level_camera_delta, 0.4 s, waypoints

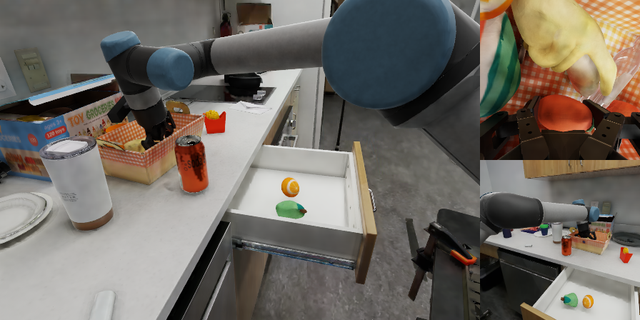R -209 324 667, 12 96 23, 15 -25 96, 53. Camera 359, -2 47 88, 100 4 0

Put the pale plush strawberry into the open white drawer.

R507373496504501509461
